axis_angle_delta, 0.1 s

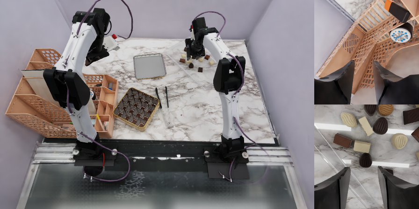R 549 -182 73, 48 8 -87, 14 -99 -1, 46. L 362 342 237, 21 37 -90, -73 -56 -40, 34. Camera -189 15 839, 48 1 -88, 2 -100 0

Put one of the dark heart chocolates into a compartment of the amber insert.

right rotation: -0.56 -0.73 -0.39 0.1; gripper: 4.6
left position: -0.4 0.1 1.2; rotation: -0.45 -0.46 0.76 17.0; gripper: 4.6
